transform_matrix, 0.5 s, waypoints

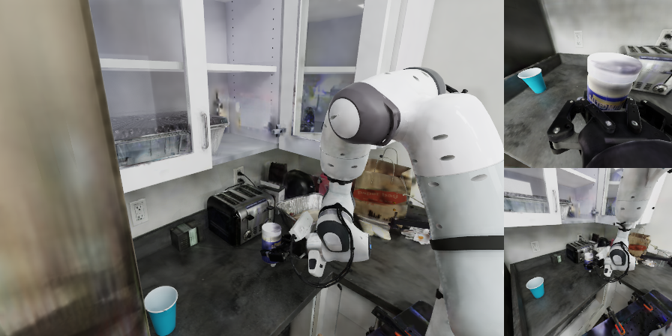R 547 61 165, 79 51 -34, 53 -85 -3, 68. Camera -89 473 738, 82 -46 -34, -48 -87 0
matrix: 0.302 0.533 0.790 0.547 0.160 -0.846 0.509 0.061 0.940 -0.027 -0.341 0.165; gripper: 0.068

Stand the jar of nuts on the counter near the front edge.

matrix: 0.246 0.607 0.756 0.554 0.188 -0.795 0.577 0.051 0.951 0.000 -0.310 0.093; gripper: 0.029
